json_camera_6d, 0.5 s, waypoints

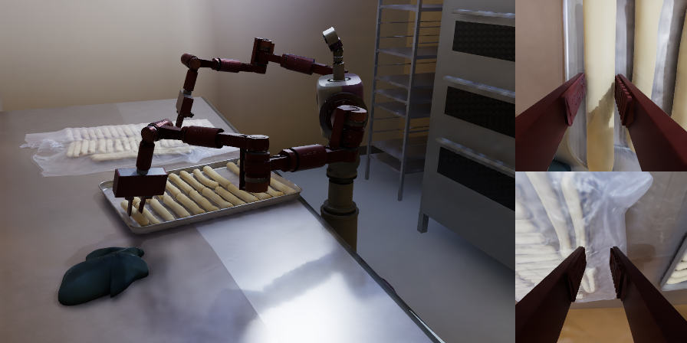R -358 -197 2375, -29 92 27, 24 34 -91, 25. L -409 132 1767, -26 83 49, 86 -3 51, 30. Base. Camera 777, 0 -94 -34
{"right": {"position": [-0.358, -0.197, 2.375], "rotation": [0.926, 0.201, 0.318, 0.239, 0.340, -0.910], "gripper": 0.025}, "left": {"position": [-0.409, 0.132, 1.767], "rotation": [-0.438, -0.556, 0.706, 0.860, -0.031, 0.509], "gripper": 0.030}, "base": [0.000, 0.000, 0.000]}

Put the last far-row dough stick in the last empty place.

{"right": {"position": [-0.358, -0.197, 2.375], "rotation": [0.927, 0.200, 0.318, 0.239, 0.340, -0.910], "gripper": 0.024}, "left": {"position": [-0.407, 0.099, 1.758], "rotation": [-0.441, -0.559, 0.703, 0.858, -0.033, 0.512], "gripper": 0.029}, "base": [0.000, 0.000, 0.000]}
